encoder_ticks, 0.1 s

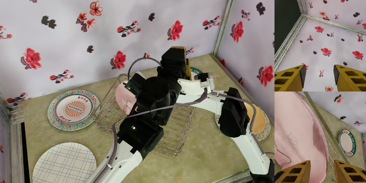R joints 42 128 119 -52 45 8, 470 -41 178, 72 -30 -63, 14 -83 55, 32. L joints -61 75 88 2 -13 78, 240 -26 547, 68 -69 23, -3 -35 -94, 42. Camera -196 262 964, 64 -24 -73, -35 -94 0
2523,3508,3398,1457,2558,2141,32,1357,2899,3044,2068,1896,2935,42

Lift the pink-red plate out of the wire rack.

2515,3514,3405,1484,2547,2126,32,1353,2843,2994,2005,1851,2904,41
